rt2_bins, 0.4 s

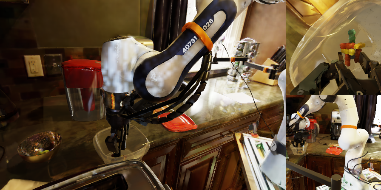R 544 222 40, 0 0 -100, -8 100 0, 36. Camera 345 594 409, 30 -88 -38, -94 -34 4

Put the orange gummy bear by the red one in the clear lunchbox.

0 128 128 128 128 128 128 150
